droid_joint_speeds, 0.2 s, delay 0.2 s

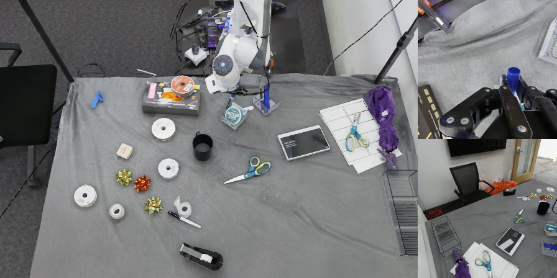R joints -2 8 -10 -146 11 134 8, 350 -54 107, -32 19 -93, 52 86 0, 16. Camera 1208 -183 1381, -45 1 -90, 0 100 1

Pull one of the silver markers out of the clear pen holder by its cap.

[0.03, -0.52, 0.01, -0.24, -0.12, -0.25, 0.18, 1.00]
